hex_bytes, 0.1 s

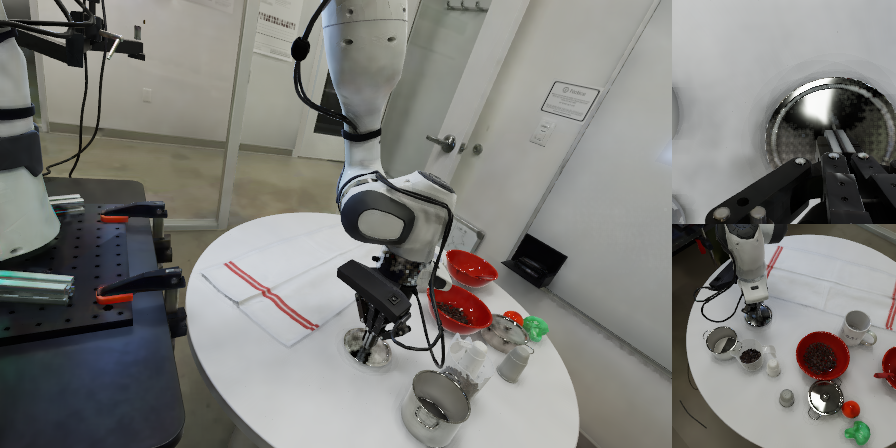R 192 465 506, -2 100 -3, -69 0 72, 2. Camera 490, 11 42 90, 97 -26 0

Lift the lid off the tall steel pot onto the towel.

800800800800800800FF2
